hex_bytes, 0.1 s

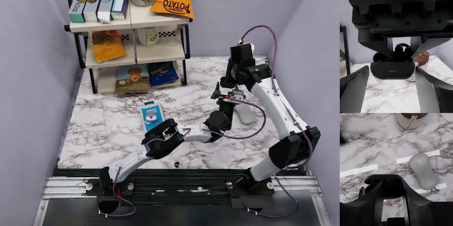R 279 697 586, 15 66 74, 98 -3 -17, 27. L 258 725 562, 16 -36 92, 99 2 -17, 69. Camera 959, 1 86 50, 100 -1 0

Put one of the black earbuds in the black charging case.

7E28037FF800800800CAB800800800800800800BA9
